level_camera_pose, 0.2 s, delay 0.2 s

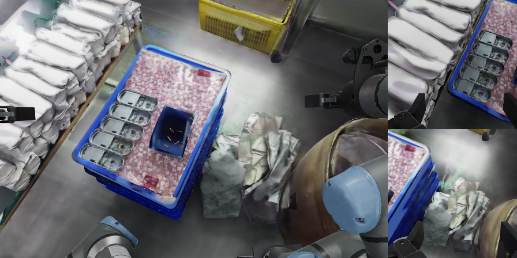R 319 549 331, -3 88 48, 100 1 5, 88. L -406 541 289, -3 87 48, 100 1 5, 88. Camera 979, 1 91 42, 100 -1 0
R580637333497588548600501505088 L399635322497587548600501505088

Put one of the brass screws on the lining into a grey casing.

R573643339497589545600500505044
